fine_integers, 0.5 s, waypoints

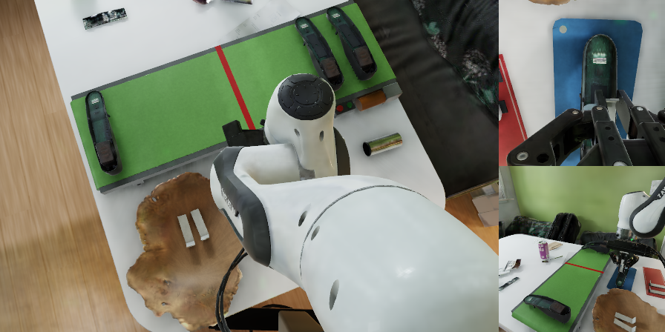R 502 113 79, 1 0 -100, 93 37 1, 18. Camera 298 178 854, 24 0 -97, 5 -100 1
50214,11305,7902,17647,25917,150,1786

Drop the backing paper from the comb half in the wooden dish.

43072,13950,10902,9636,29899,-108,3
